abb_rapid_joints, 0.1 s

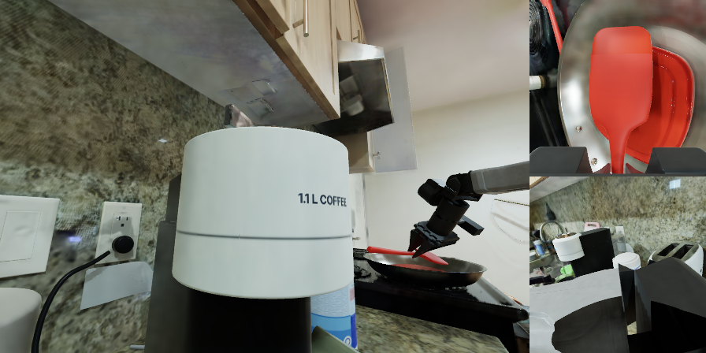R joints -40 144 142 -47 2 82, 509 -383 145, 48 -45 -75, -66 37 -65, 15. Camera 398 438 243, 65 -73 19, -75 -66 2
MoveAbsJ [-40.2,143.6,141.9,-47.1,2.3,81.5], vmax, fine, tool0;
g_MoveTo 14.5;

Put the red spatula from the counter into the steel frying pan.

MoveAbsJ [-39.9,147.3,144.2,-46.7,3.1,82.5], vmax, fine, tool0;
g_MoveTo 0.0;
